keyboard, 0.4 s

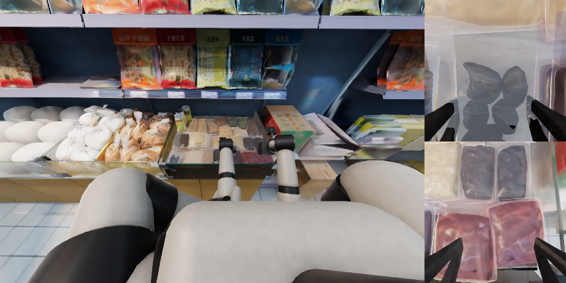R 303 522 447, 0 82 58, 100 0 -1, 75. L 68 629 461, 1 93 38, 100 0 -2, 67. Base. Camera 644, 0 72 70, 100 0 0

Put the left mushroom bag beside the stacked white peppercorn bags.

R> x1 L> d4 r60 w2 i2 l1 x1
